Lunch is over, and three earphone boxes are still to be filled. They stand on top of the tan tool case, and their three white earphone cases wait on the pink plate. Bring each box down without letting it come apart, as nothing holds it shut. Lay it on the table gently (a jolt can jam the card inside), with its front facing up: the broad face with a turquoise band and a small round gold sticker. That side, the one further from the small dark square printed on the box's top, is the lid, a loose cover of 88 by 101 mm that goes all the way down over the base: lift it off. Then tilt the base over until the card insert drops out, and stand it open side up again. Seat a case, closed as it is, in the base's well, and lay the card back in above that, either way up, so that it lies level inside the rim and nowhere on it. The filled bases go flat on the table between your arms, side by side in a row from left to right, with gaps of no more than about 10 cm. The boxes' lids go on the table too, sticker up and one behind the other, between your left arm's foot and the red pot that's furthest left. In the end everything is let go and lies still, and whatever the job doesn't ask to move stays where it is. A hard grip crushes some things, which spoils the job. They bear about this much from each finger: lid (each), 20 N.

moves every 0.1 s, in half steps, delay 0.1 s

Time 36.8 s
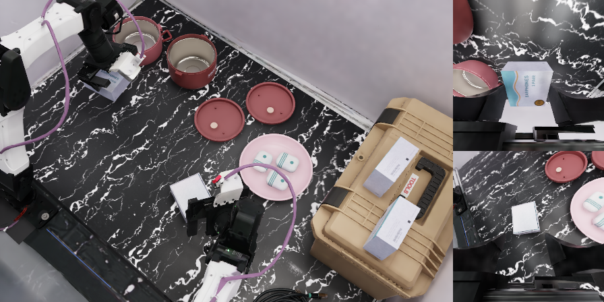C563 R492760344461546580592521533092 L426758435525596485448500414088

R490492539520494501500 L487502515498500500500
R490494533518494499500 L487500513498500500500
R488500531514494501500 L485500515498498500500
R486504527512494501500 L487500515
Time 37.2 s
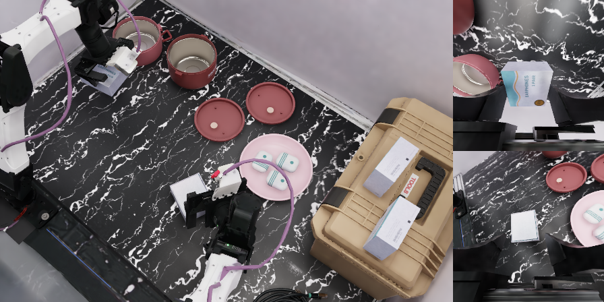C563 R490760349458540581591520537092 L423758439525596485449500414088

R489502523510494501500 L489502511
R489500521512494499500 L491502509498498500500
R489500521510494499500 L491502509
R489500521510494499500 L491500511
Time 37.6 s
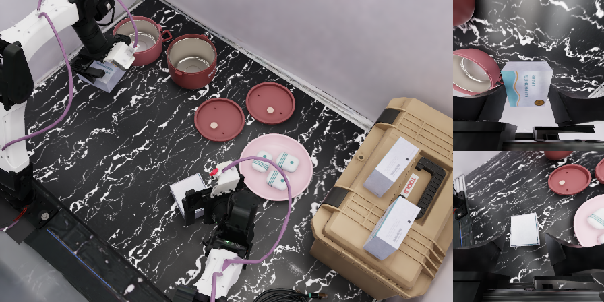C563 R489762352456538581590521539092 L421758442526596486451500413088

R491500517510496499500 L494500506
R495494514510498499500
R497490510510498497500 L500500494
R497492508508498498500 L502500494
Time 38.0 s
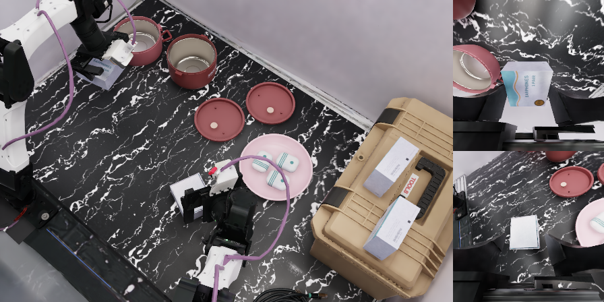C563 R488763353455537581589521540092 L420758444526596486452500412088

R496496506506498498500 L502500494
R496496504 L502500496
R498498504
hold
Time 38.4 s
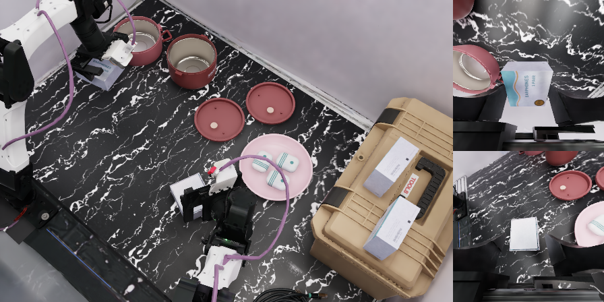C563 R488762354454535582589519541092 L420758443525596485452499413088

hold
hold
hold
hold
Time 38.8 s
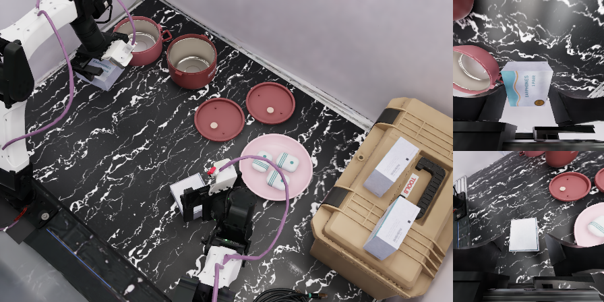C563 R488762354454535582589519542092 L420758443526595485451499413088

hold
R502512498 L500510500
R504522496 L500520500
R502528494 L502532500
R502526494 L502542500
R498516498 L502550500
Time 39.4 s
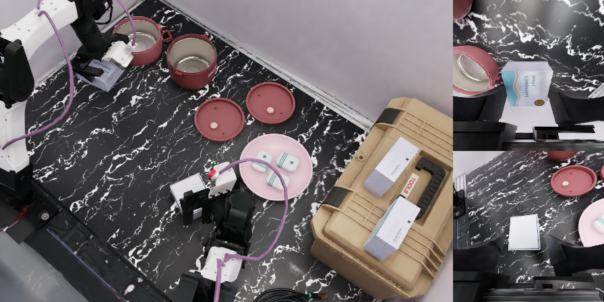C563 R487766353454536581589520542092 L420760443525595484451499413088

R496510498 L502552504
R492510499 L502556506
R490510499 L502556508
R490512499 L502556508
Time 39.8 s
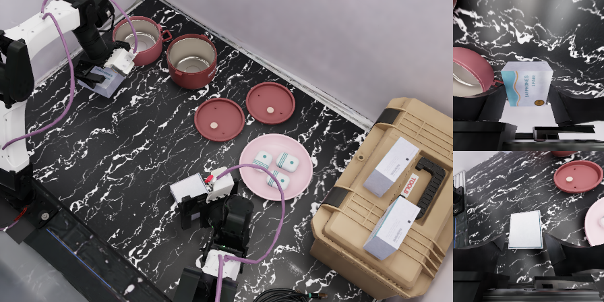C563 R486769351453536581588520543092 L420767442525595483451498413088

R492512501 L502558508
R494512500 L504550506
R494514498 L504542506
R496518500 L502528506
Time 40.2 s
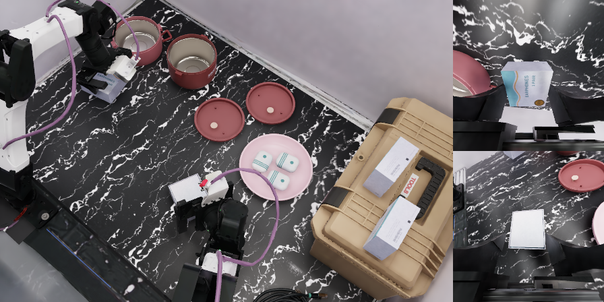C563 R483771350452535581588518544092 L420773442525595484451498413088

R500522500 L502518504
R502524504503506492500 L500514502
R506524504509504483500 L500514498
R508522507514504473500 L498514498500498500514
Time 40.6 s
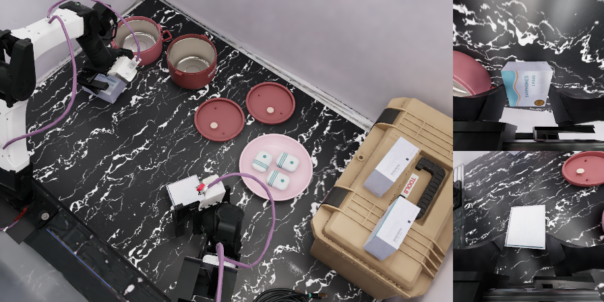C563 R482775349452536580588518544092 L420775443526595485451499413088

R511520509518504469500 L498514496
R513512511516506473500 L498510498
R515500513513506481500 L500506500
R517496513509506487500 L500490502
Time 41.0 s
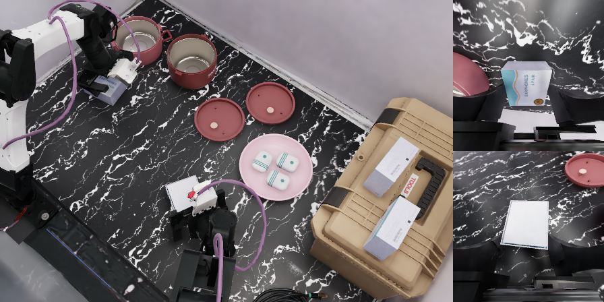C563 R481779349455536582589507546092 L420776443526595485451499413091

R517494511505506492500 L500480500
R515496509504506494495 L500468498
R515496509504506494495 L500458498
R512496507504506494490 L500436500
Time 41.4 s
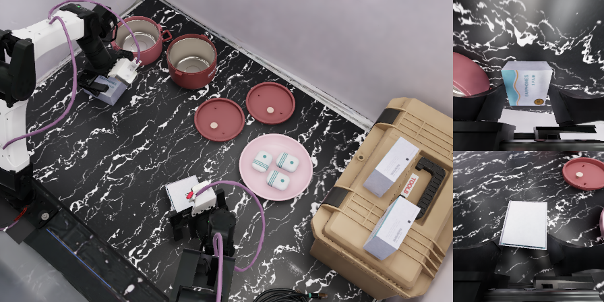C563 R481779349456536583589504545089 L420776443526595485451499413091

R510496507502504496490 L498420500
R506496506502504498490 L498400498
R504496504502502498490 L496390492
R504496504502502498495 L493412488
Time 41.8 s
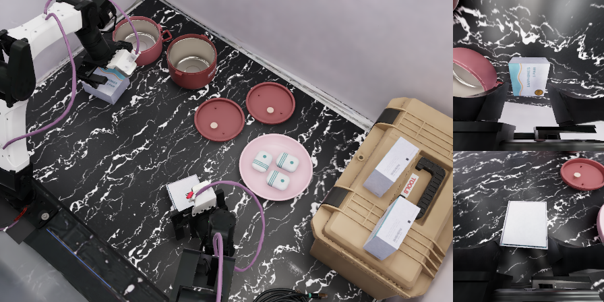C563 R482779350458536583589503545085 L421767445526595486451501413091

R502478504502502500495 L491442481
R500460506502500500495 L489470477492500502500
R481448517502498508505 L491478483
R460440533505496516500 L493476490
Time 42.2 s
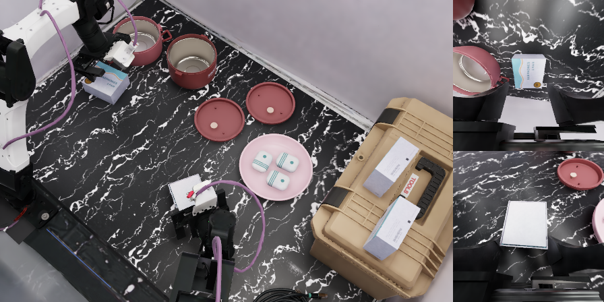C563 R483777350460536584591501542085 L421760444526595485451500413091

R443444546505494524500 L498478494
R435450550504494532500 L498480496
R435452552504496534500 L498486496
R436450558508498536500 L498490498
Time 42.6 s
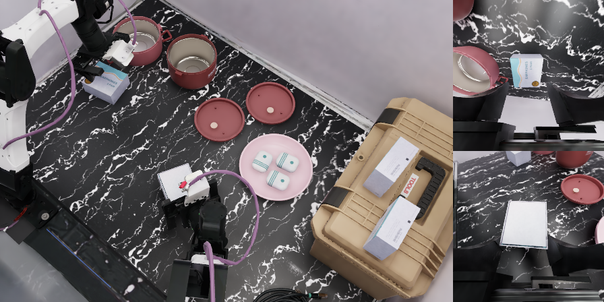C563 R476771355455531584589507545085 L420759443526595484451498413091

R453452545510498527500 L500490500
R457446547512498525500 L502490502
R463444544512498525500 L502492502
R459444547511498523500 L500492502
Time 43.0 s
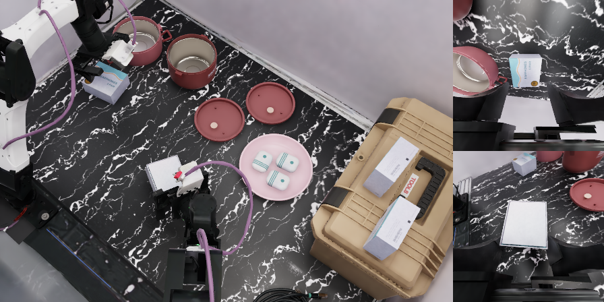C563 R469768360452526584588516546085 L420759443525595483451498413091

R464454534511496519500 L500494502
R470458530509498517500
R474462528509498517500
R474462530509498515500
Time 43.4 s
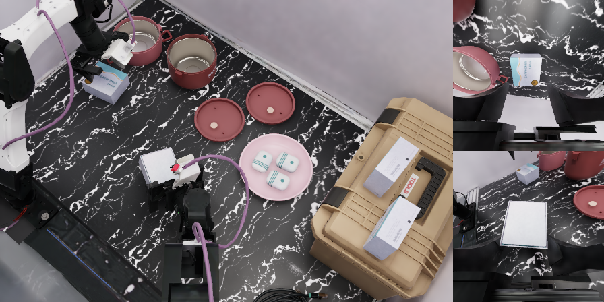C563 R465765363450521584586521546085 L420757443526595484451499413091

R474462528509496515500
R476462526509496513500
R476462526509496513500
R476462526509496513500
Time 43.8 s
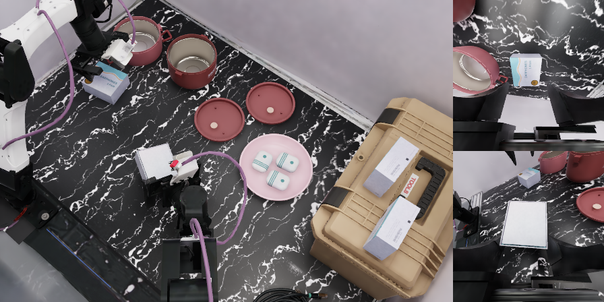C563 R462764366449519584585524546085 L420757443526595484451499413091

R477464523509496511500
R483468519489504543500
R487470517468510572500
R489472515452516599500
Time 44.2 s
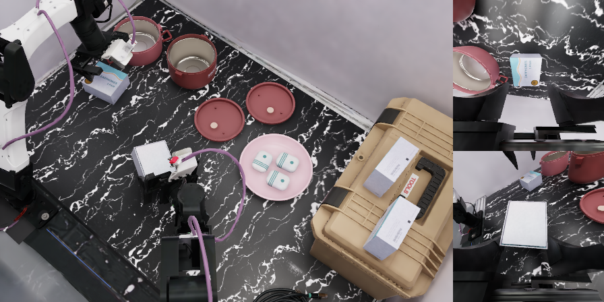C563 R460763367448517584583532545085 L420757443526595484451499413091

R491472513443518612500
R497468512437520618500
R499466514438520622500
R497462514438520624500
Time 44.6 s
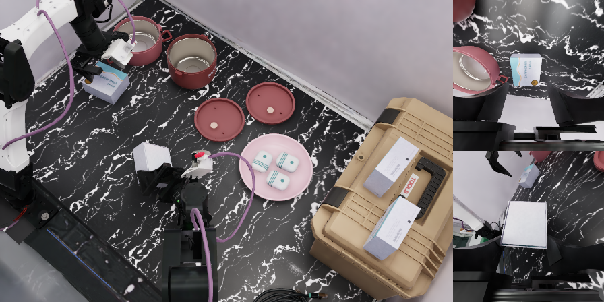C563 R459764367451519585561577519085 L420757443526595484451499413091

R497464514436520624500
R497462512436520624500
R499462512436520624500
R499464512456514593500
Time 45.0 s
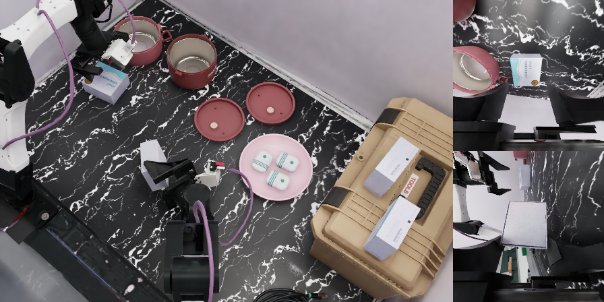C563 R458763367452521585512598483085 L420757443526595484451499413091

R501470508474508562500
R500472506490502535500
R498474504499500522500
R498478504503498514500
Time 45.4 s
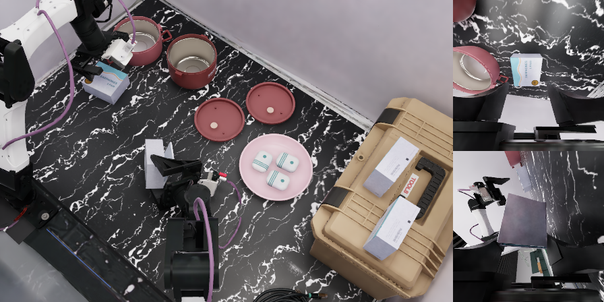C563 R458761368452521585483593468085 L420757443526595484451499413091

R498482502503498510500
R498488502502496506500
R498492500
R500496502
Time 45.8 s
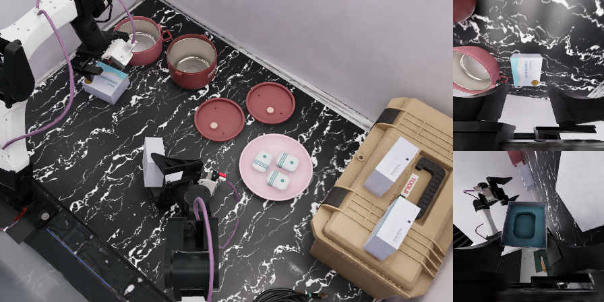C563 R458760369451518585478592468085 L420757443526595484451499413091

R502496504
R502496504
R500498504
hold
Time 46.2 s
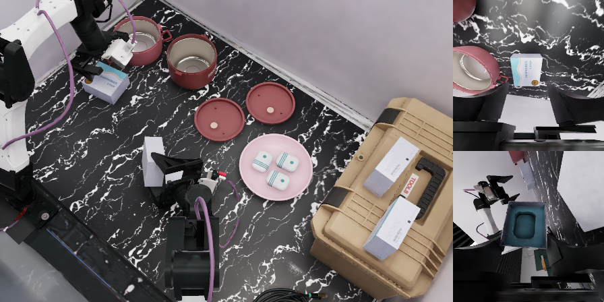C563 R458759369450517585478592468085 L420757443526595484451499413091

hold
hold
R500502500524494460500
R500502500549488421500
R500502500571482387500
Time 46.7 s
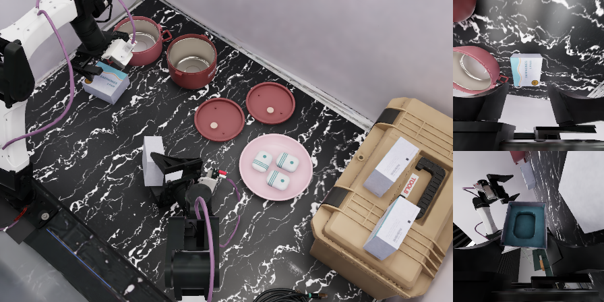C563 R458759369450517585484595472085 L420757443526595484451499413091

R502498500582480369500
R502490498589478360500
R502486500593476356500
R474492500577474381500
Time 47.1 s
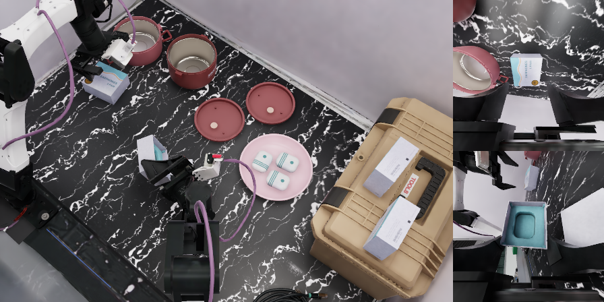C563 R459760369450514585540591508085 L420757443526595484451499413091

R448500499556472406500
R424504497538468428500
R420504495528470440500
R424502495525472444500
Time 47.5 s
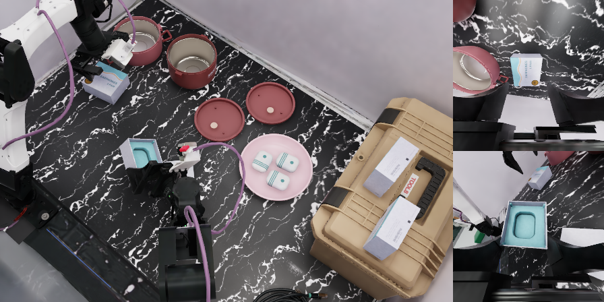C563 R451761369442514580570560540085 L420757443526595484451499413091

R424502495523472448500
R424502495523472448500
R424502495521474451500
R425504493521474451500
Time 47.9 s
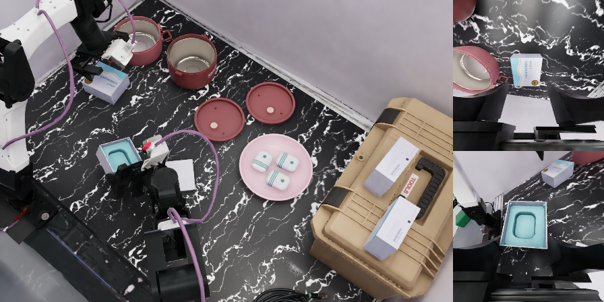C563 R438761369433520571572538558085 L420757443526595484451499413091

R425508491519474451500
R429514490519474451500
R433520492517476451500
R451540491511482459500
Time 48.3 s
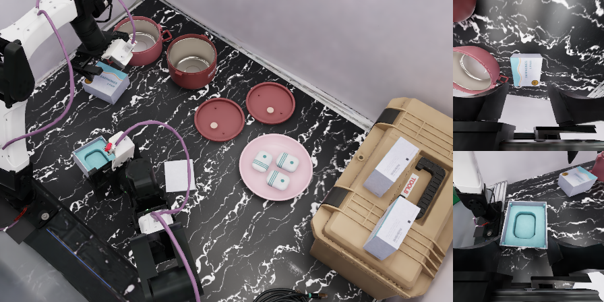C563 R426760369427526563568516572085 L420757443526595484451499413091

R465560492506488466500
R487586491498494476500
R498596492497498482500
R500580494497500488500
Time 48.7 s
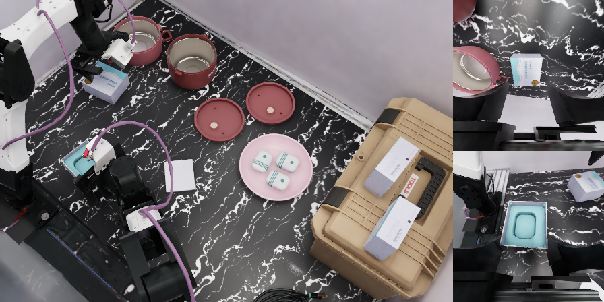C563 R420767368426533559563504577085 L420757443526595484451499413091

R498560494504500494500
R498540492506500496500
R497532490
R497526486
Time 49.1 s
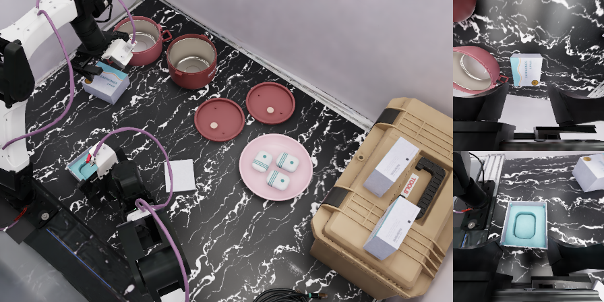C563 R420776369427535559564503577085 L420757443526595484451499413091

R497522484
R499520482500498496514
R499518480498498496508
R499520480498498496507
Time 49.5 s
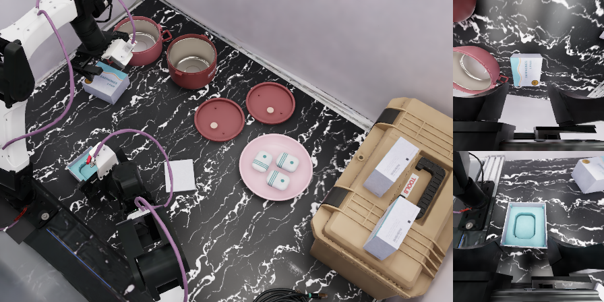C563 R420776370427533560564501577088 L420757443526595484451499413091

R501522480496500496500
R501518486
R502510494
R504474496
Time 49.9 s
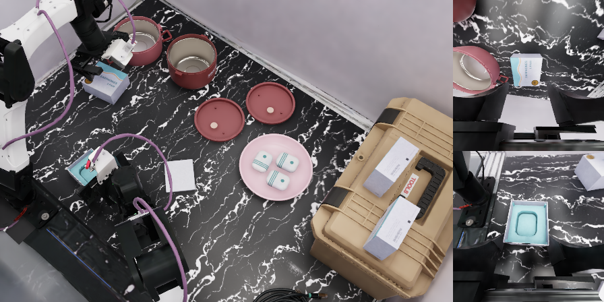C563 R420778368427535559563501577092 L420757443526595484451499413091

R508442494
R520414493496504498495
R532388494494508500495
R560390504488522499490
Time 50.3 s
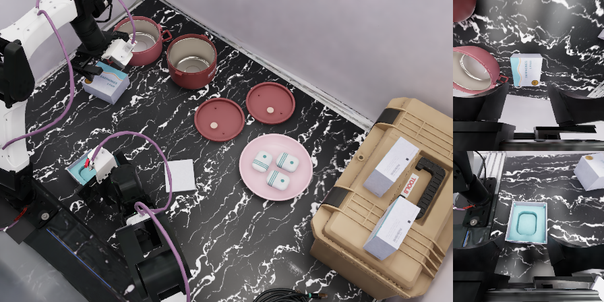C563 R421773367428536559564501577089 L420757443526595484451499413091

R585410511478536497490
R607442519470544496490
R614462523468548496490
R589478516472538498490
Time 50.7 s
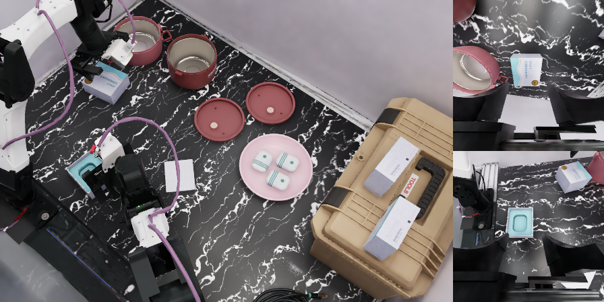C563 R431760368436541566573504568076 L420757443526595484451499413091

R587486513474536500490
R587486513476536502490
R577476513482532503491
R585468519484536503494
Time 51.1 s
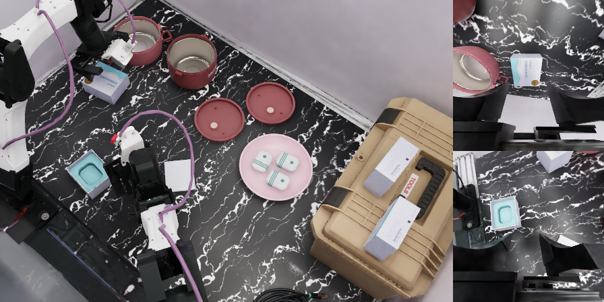C563 R443763369449552569583510555062 L420757443526595484451499413091

R587464519484536503500
R577464517486532503500
R585466519486536501500
R589470516484536501500
